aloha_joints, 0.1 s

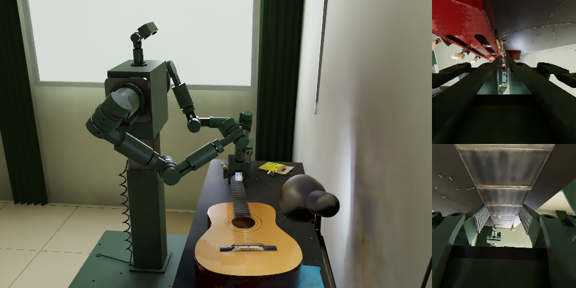R joints 137 -110 76 68 36 -103 -61, 430 -50 85, -10 64 -77, -99 -15 0, 51. L joints -112 -92 80 -67 -73 99 -88, 447 163 84, -1 -98 -19, 100 -1 -4, 5. Camera 522 -1773 891, -10 93 -34, 99 11 0
[-1.947, -1.605, 1.390, -1.162, -1.273, 1.727, -1.538, 0.05, 2.396, -1.920, 1.330, 1.190, 0.636, -1.801, -1.063, 0.60]

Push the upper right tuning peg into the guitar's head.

[-1.947, -1.605, 1.390, -1.162, -1.273, 1.728, -1.538, 0.34, 2.396, -1.920, 1.330, 1.190, 0.636, -1.801, -1.062, 0.52]
